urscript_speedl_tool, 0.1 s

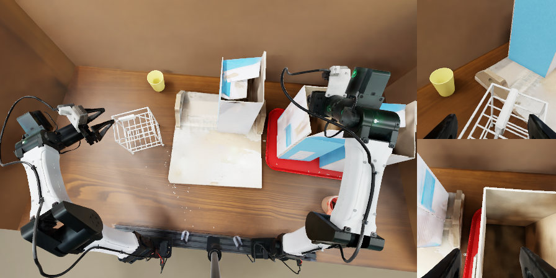R 331 567 318, 2 76 65, 100 -1 -1, 46. L -345 632 290, 72 26 65, 67 0 -74, 54. Camera 924, 0 95 32, 100 0 0

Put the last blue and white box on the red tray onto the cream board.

speedl(in_tool([-0.033, -0.028, 0.026, -0.06, -0.09, 0.05]), a=5) # right
rq_move(132) # right
speedl(in_tool([0.000, 0.000, 0.000, 0.00, 0.00, 0.00]), a=5) # left
rq_move(107) # left
